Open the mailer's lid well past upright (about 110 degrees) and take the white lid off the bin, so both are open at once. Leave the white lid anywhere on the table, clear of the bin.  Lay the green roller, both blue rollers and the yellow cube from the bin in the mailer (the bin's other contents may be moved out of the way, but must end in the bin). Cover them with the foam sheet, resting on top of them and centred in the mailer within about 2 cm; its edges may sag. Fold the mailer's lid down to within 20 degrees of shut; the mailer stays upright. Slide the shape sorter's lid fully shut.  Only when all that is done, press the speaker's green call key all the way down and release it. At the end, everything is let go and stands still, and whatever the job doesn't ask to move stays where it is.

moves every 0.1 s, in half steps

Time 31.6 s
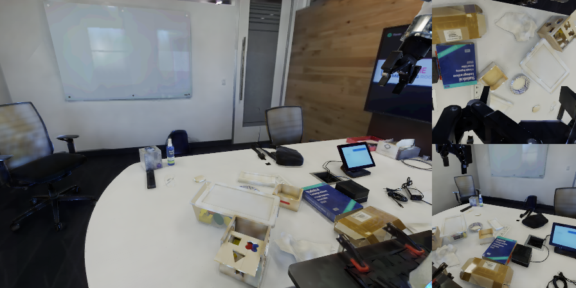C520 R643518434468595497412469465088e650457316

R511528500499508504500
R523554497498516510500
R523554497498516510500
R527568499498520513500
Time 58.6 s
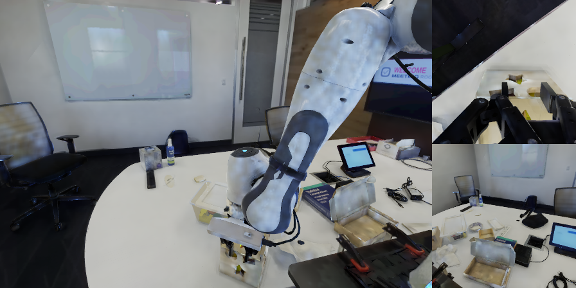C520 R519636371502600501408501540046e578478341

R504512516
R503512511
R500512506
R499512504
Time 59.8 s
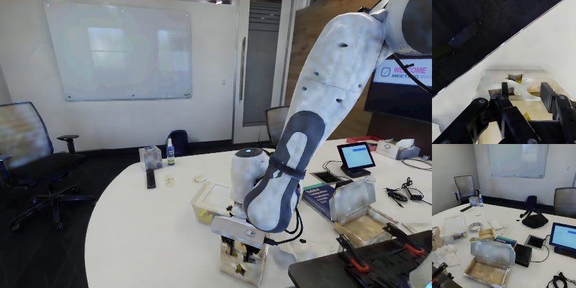C520 R520638373500600500408500540046e578479344

hold
R496500501
R496500501
R496500501
R496500501
R496500501
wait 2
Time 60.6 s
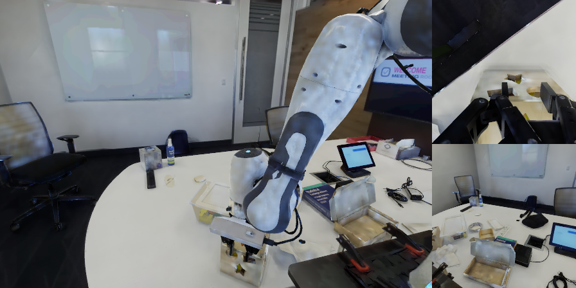C520 R520638373499600500408499540046e578479344

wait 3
R500470494
R499442490
R494410489501504499500
R496386487500508497500
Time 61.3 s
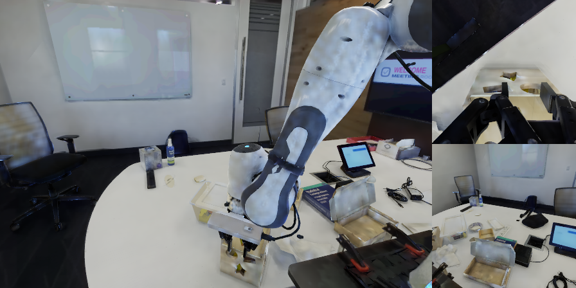C520 R517633374499600501408498540046e580477343

R493392504504524499500
R496410521506536500500
R498442541508546500500
R499466551511552500500
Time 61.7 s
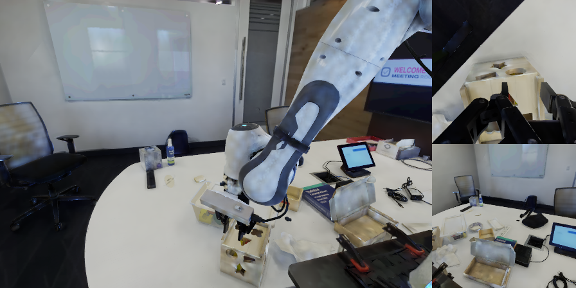C520 R514621379496600504417495555046e585471339

R495480558513554499500
R490488558513554499500
R482492559514554500500
R480496562514554500500
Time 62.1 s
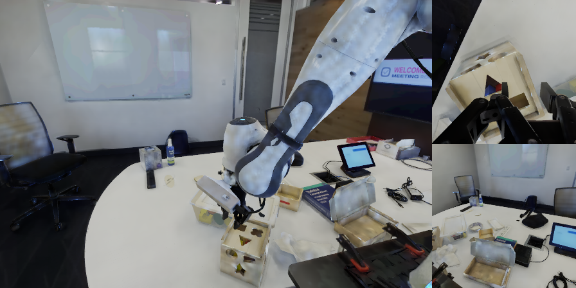C520 R513618389496599511435489575046e584472338

R478496563514556500500
R477496565514556500500
R475496563514556500500
R475496563513556502500
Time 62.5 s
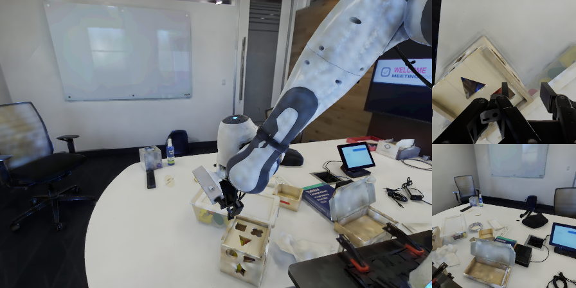C520 R510618400498598518457483589046e580476336

R472496563513556502500
R472496563513556502500
R472494563513558502500
R471494562514558503500
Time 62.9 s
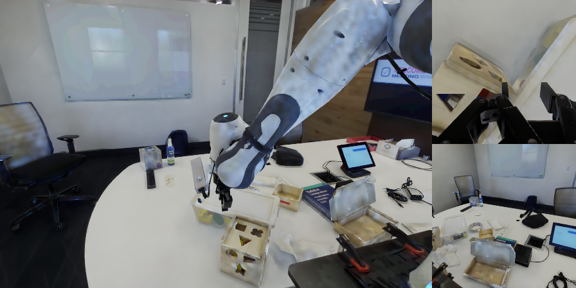C520 R507617411501597524483477596046e574481335

R470494563514558503500
R470496561514554503500
R476498544511540500500
R478498538510536502500
